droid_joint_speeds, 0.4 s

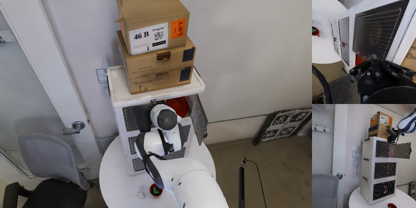R joints -11 -13 1 -131 -6 166 87, 632 -120 748, 70 -17 -69, 71 2 71, 1. Camera 29 126 1492, 63 -26 -73, -39 -92 0

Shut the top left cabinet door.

[0.01, 0.00, -0.01, -0.01, 0.00, 0.01, 0.00, 1.00]
